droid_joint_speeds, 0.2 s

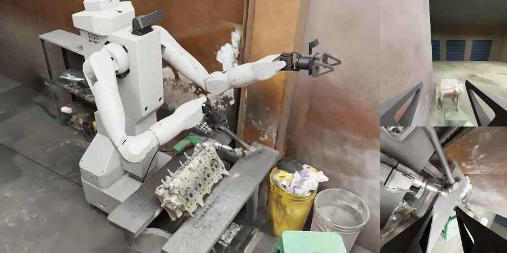R joints -42 -22 69 107 41 -32 65, 482 163 181, 33 44 -83, 68 50 54, 45. L joints 60 4 -8 -63 9 23 -3, 955 190 668, 98 -4 18, -4 -100 0, 89. Camera 1230 -1278 1305, -46 68 -56, 83 56 0

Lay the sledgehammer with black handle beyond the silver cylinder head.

[-0.23, 0.27, 0.19, -0.36, 0.00, 0.30, 0.16, 0.48, 0.40, -0.03, -0.01, 0.59, -0.01, -0.24, 0.04, 0.01]
